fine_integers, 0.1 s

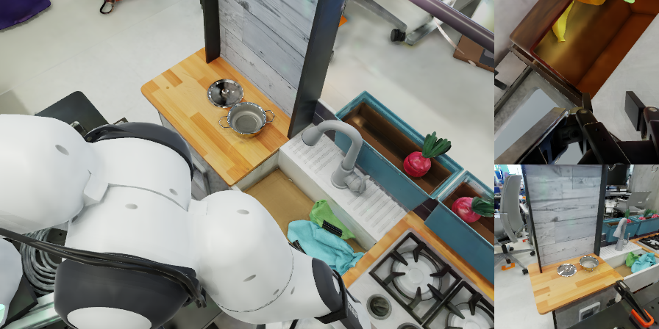R 444 -359 -101, 47 35 -81, 49 66 57, 40. Camera 248 -392 881, 30 37 -88, 78 -63 0
44392,-35926,-10114,9245,25357,7261,3953

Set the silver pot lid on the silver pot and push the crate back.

43673,-33740,-2140,12314,25498,8420,3981
